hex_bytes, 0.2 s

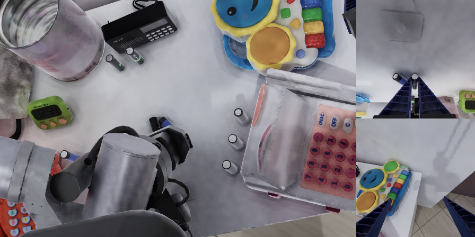R 67 684 359, -33 59 74, 91 0 41, 103. L -290 823 190, -13 92 37, -94 0 -33, 13. Camera 835, -29 92 25, 95 30 0

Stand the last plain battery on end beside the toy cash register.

8008008008008008000007E07FE7D07F88017DFFFF
